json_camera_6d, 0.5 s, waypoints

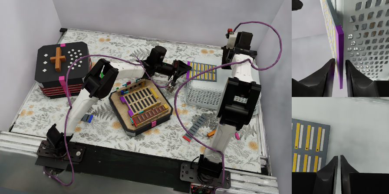R 365 -148 1112, 2 -17 99, 100 3 -2, 3. L 209 -133 1170, 96 26 13, -25 53 81, 13. Camera 988, 1 -57 -82
{"right": {"position": [0.365, -0.148, 1.112], "rotation": [0.029, -0.985, -0.171, 0.999, 0.033, -0.020], "gripper": 0.003}, "left": {"position": [0.209, -0.133, 1.170], "rotation": [-0.137, 0.809, -0.572, -0.254, 0.530, 0.809], "gripper": 0.013}}

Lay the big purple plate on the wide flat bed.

{"right": {"position": [0.365, -0.148, 1.112], "rotation": [0.030, -0.985, -0.170, 0.999, 0.033, -0.019], "gripper": 0.002}, "left": {"position": [0.212, -0.151, 1.142], "rotation": [-0.135, 0.811, -0.570, -0.249, 0.529, 0.811], "gripper": 0.000}}
